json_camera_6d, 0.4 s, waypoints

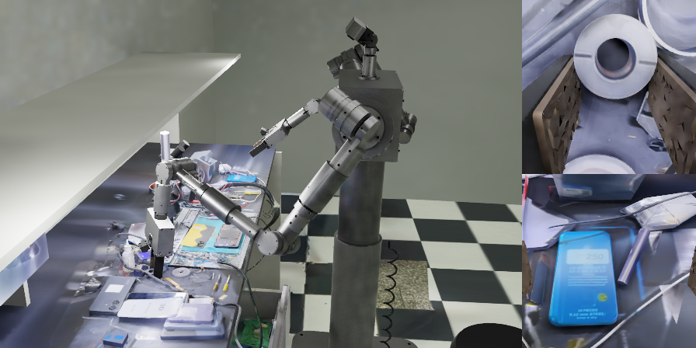R -23 -98 2354, -76 55 34, 16 -34 93, 78. L -298 274 1651, -13 95 29, -38 -31 87, 31. Camera 843, 0 -94 -34
{"right": {"position": [-0.023, -0.098, 2.354], "rotation": [-0.624, -0.762, -0.170, 0.162, -0.340, 0.926], "gripper": 0.078}, "left": {"position": [-0.298, 0.274, 1.651], "rotation": [-0.914, 0.000, -0.405, -0.385, -0.315, 0.868], "gripper": 0.031}}

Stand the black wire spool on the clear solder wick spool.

{"right": {"position": [-0.023, -0.098, 2.355], "rotation": [-0.625, -0.762, -0.171, 0.163, -0.341, 0.926], "gripper": 0.078}, "left": {"position": [-0.295, 0.267, 1.650], "rotation": [-0.914, 0.000, -0.405, -0.385, -0.315, 0.868], "gripper": 0.024}}
